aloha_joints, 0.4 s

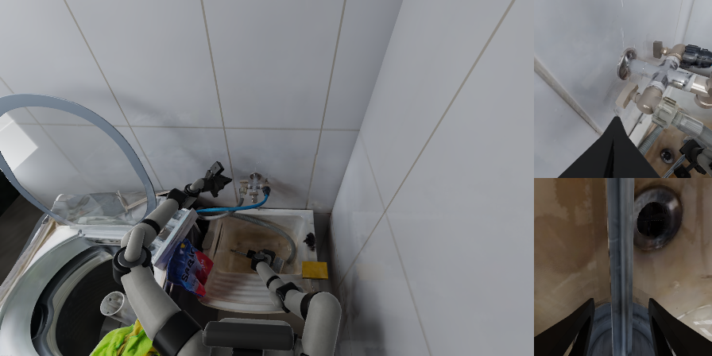R joints -10 -18 -26 -42 -69 46 -37, 469 -19 -241, 22 -13 -97, 92 -30 25, 49. L joints -90 47 -89 -69 80 -5 -37, 600 149 302, 57 -71 -41, -81 -56 -15, 0. Camera -91 -49 1108, 66 4 -75, 4 -100 -1
[-1.575, 0.820, -1.548, -1.212, 1.399, -0.087, -0.654, 0.00, -0.175, -0.318, -0.462, -0.740, -1.209, 0.805, -0.649, 0.55]

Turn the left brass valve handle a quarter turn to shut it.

[-1.532, 0.725, -1.513, -1.130, 1.384, -0.079, -0.637, 0.00, -0.178, -0.206, -0.664, -0.953, -1.109, 0.953, -0.765, 0.55]
